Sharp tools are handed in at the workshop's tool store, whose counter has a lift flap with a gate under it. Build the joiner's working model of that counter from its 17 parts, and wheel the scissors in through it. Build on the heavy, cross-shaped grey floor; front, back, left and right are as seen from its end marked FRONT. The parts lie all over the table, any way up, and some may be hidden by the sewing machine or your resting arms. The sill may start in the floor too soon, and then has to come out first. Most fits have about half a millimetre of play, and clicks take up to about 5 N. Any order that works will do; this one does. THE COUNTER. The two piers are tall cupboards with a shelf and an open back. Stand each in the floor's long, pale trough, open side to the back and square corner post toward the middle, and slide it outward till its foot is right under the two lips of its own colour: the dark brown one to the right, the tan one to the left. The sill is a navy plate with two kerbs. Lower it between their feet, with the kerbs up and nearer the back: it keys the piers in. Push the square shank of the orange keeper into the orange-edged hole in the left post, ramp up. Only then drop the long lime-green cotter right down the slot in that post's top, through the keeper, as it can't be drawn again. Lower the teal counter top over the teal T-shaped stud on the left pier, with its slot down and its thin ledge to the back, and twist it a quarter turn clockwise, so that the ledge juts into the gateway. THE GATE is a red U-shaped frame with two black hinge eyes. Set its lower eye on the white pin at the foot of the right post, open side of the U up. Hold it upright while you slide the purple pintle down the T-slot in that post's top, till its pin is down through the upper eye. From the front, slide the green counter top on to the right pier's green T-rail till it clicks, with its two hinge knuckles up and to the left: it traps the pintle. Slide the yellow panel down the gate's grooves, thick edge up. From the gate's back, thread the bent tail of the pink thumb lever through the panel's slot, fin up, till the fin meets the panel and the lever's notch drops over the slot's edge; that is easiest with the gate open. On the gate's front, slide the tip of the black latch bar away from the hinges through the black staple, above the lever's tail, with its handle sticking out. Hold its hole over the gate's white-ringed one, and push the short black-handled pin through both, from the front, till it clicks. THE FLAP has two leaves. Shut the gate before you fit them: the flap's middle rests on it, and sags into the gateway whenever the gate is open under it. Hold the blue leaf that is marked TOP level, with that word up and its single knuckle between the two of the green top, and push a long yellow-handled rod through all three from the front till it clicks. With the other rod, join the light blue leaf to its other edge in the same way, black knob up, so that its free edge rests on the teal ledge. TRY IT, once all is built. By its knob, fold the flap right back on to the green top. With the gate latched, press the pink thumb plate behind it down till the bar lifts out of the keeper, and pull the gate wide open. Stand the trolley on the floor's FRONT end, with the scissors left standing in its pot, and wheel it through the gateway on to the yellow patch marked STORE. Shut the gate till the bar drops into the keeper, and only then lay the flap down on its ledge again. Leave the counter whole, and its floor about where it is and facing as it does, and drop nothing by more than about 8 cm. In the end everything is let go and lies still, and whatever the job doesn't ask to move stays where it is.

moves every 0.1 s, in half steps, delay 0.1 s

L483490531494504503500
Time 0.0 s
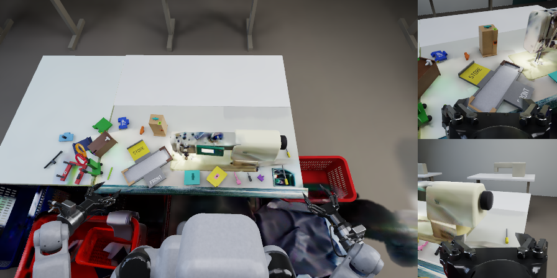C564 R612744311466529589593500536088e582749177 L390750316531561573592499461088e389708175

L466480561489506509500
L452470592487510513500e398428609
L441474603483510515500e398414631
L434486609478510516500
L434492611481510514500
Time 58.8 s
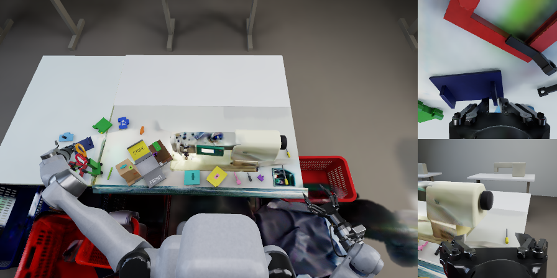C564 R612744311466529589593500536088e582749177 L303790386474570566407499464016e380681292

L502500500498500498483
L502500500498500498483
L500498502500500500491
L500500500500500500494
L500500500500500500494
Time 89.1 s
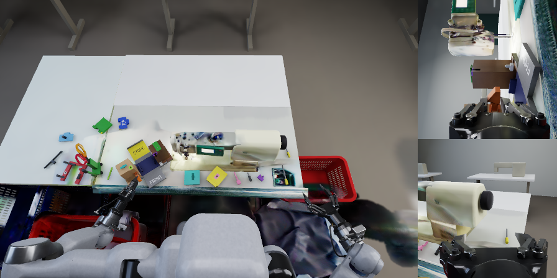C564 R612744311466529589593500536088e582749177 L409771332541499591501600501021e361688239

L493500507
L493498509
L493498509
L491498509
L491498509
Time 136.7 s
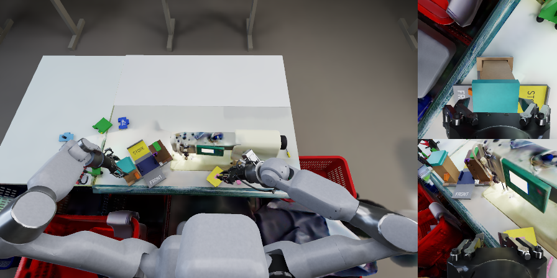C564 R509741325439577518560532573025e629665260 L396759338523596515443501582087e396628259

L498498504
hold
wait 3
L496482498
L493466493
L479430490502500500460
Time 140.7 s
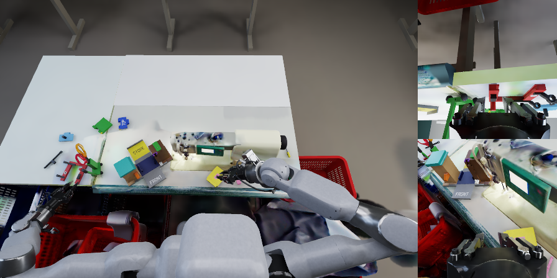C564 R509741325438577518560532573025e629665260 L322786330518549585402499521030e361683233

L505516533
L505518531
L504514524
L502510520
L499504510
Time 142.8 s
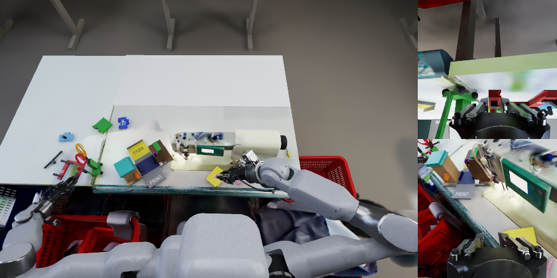C564 R509741325438577518560532573025e629665260 L323781337518550585402500520019e362681232

L504366504
L506366505496506504490
L504366504491510505490
L501360506489516509490
L500366502485520515490
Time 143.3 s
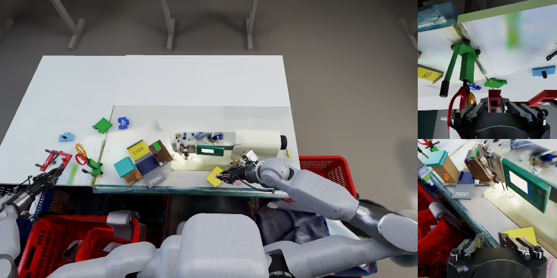C564 R509741325438577518560532573025e629665260 L324748337521554581403500526019e367664223

L502366502482522520490
L512370501480526522490e525434532
L550394498478528526490e542412530
L581424491475530530490
L620464487473534532490
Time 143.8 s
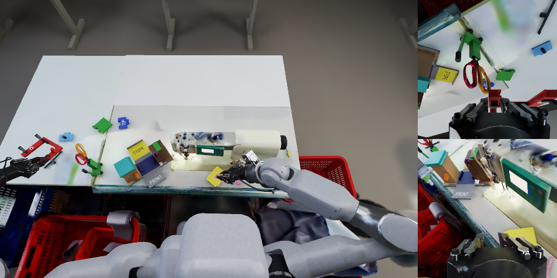C564 R509741325438577518560532573025e629665260 L330717336525572565413488547019e375648225

L630492486473536534490
L640508484473540536490
L640510484472542540490e600404525
L640510482472544542490e614406530
L636512480472544546490
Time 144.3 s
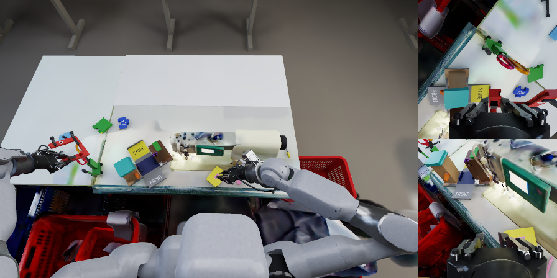C564 R509741325438577518560532573025e629665260 L361714332514591540440476576019e396626227

L634514480474546546490
L636516480474550548490
L628536479476554548490
L626554481478556548490
L608584480478558546490
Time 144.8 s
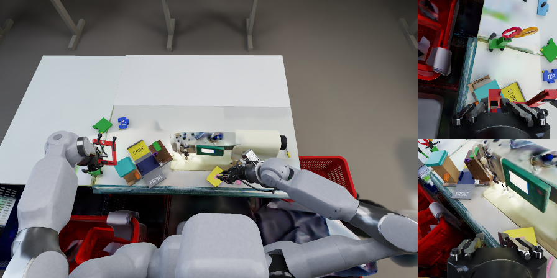C564 R509741325438577518560532573025e629665260 L393717329484596521489477597019e423611232

L592604482480562546490
L576620479480564542490e514498568
L568628478482566541490e496504588
L561634489486544521490
L549636494489524509490
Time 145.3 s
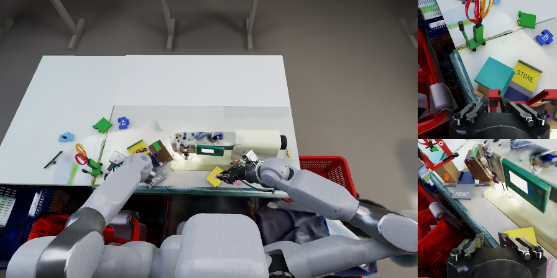C564 R509741325438577518560532573025e629665260 L412742328459587526546494589019e433609247

L513614515494508503490e469542640
L490598523492502501490e449552624
L490566517
L500542504
L502520496e480516520
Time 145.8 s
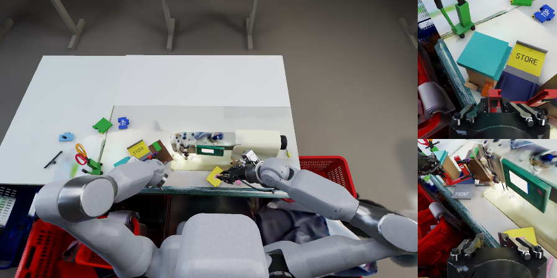C564 R509741325438577518560532573025e629665260 L414763333458587526552499586019e428617273

L500510496e479510510
L500506498
L500506498
L498506496
L498504496
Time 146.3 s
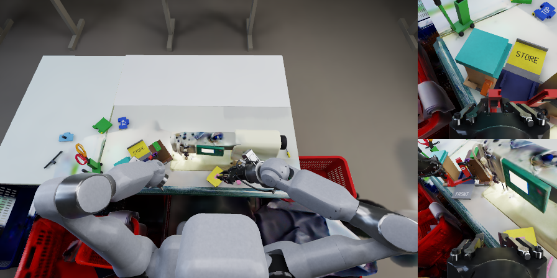C564 R509741325438577518560532573025e629665260 L414765333459587526552499586019e426619275

L498504498
hold
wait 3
L500502500
L500506500
L500508500
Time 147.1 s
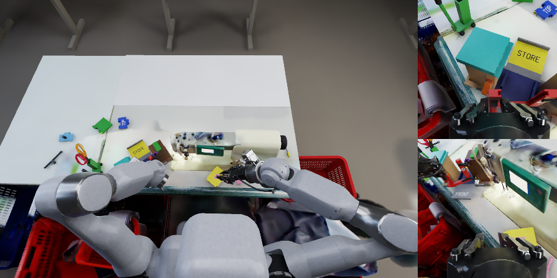C564 R509741325438577518560532573025e629665260 L414766332458587525552500586019e426619276

L500510500e479510508
L502510500e477512510
L504512500
L502510500
L500510500
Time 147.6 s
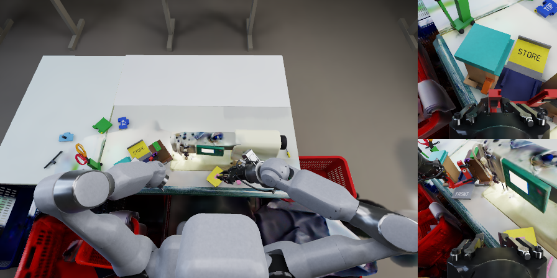C564 R509741325438577518560532573025e629665260 L414768332459587525552500586019e423621278

L500508500
L502508500
L502510500
L500508500
L500504500
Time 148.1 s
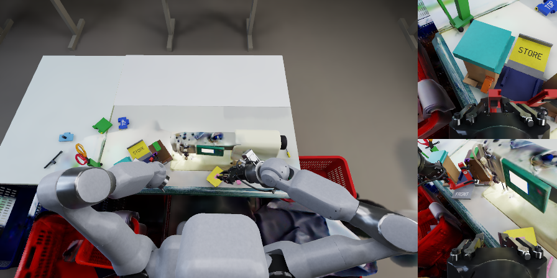C564 R509741325438577518560532573025e629665260 L414770332458587525552500586019e423622280

L500500500
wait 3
L500498500500500500514
L500498502500500500511
L500498502500500500508
hold
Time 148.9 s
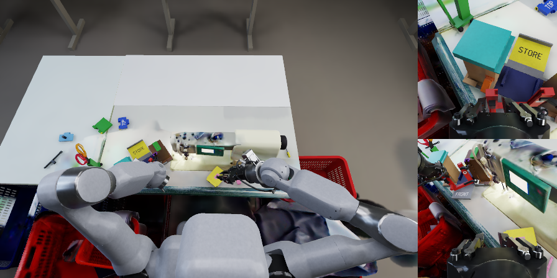C564 R509741325438577518560532573025e629665260 L414770332458587525552500586028e423622281

hold
hold
L507484495
L515468491
L525454490
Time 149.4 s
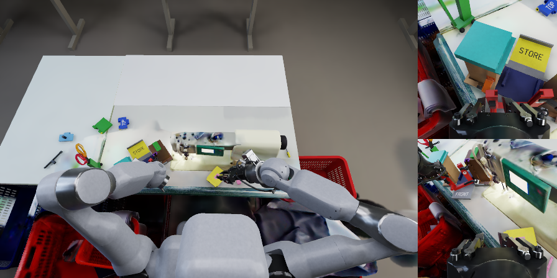C564 R509741325438577518560532573025e629665260 L414768331458587525551500586029e422622279

L529446489
L524458498515488485500
L519472510527476472500
L509486515532464461500
L506492521537456451500
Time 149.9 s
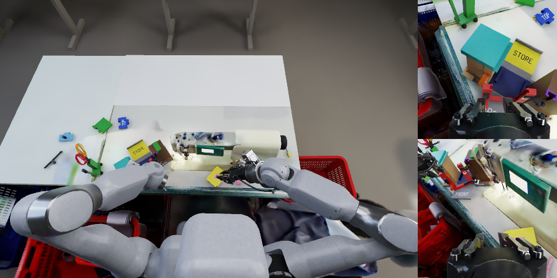C564 R509741325438577518560532573025e629665260 L420759332467589531540483590029e415619265

L504498520533454445500e404534423
L504498518529454444500e425534423
L496494522525454444500
L502496520521456440500
L502496524518454437500e428564427
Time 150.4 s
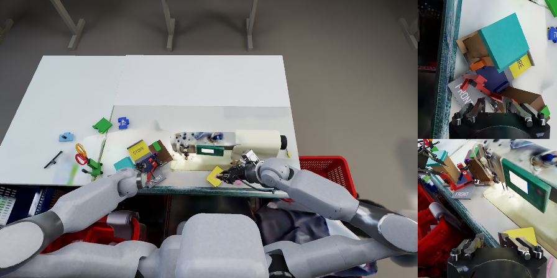C564 R509741325438577518560532573025e629665260 L421759337495588547485453587029e390630246

L502494526516454437500e444560435
L496494526510456437500
L500494526506460434500
L495492530502460434500
L496494526498462432500
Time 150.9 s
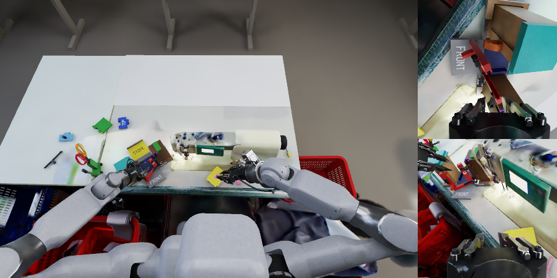C564 R509741325438577518560532573025e629665260 L424758343525577558430473566029e376646232

L494496522497470444500
L490500517496478459500
L497498512498490480500
L497498506501496494500
L500496502
